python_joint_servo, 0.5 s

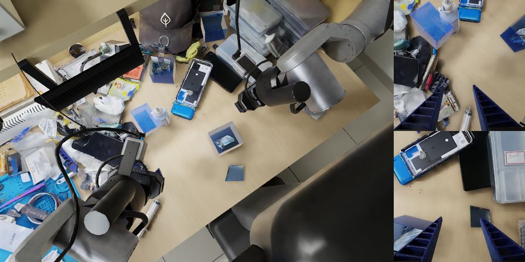R joints -66 -49 79 -131 -38 85 3, 304 -94 86, 40 5 -91, 13 -99 0, 65. L joints -40 104 -71 -138 51 24 65, 271 253 121, 35 -35 -87, -71 -71 0, 51. Camera 144 183 732, 22 -15 -96, -55 -84 0
right.servo_j([-1.145, -0.851, 1.386, -2.288, -0.671, 1.485, 0.058])
right.gripper.move(0.065)
left.servo_j([-0.690, 1.822, -1.241, -2.405, 0.894, 0.425, 1.143])
left.gripper.move(0.051)

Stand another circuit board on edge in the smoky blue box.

right.servo_j([-0.739, -0.935, 1.804, -2.327, 0.536, 1.495, 0.297])
right.gripper.move(0.066)
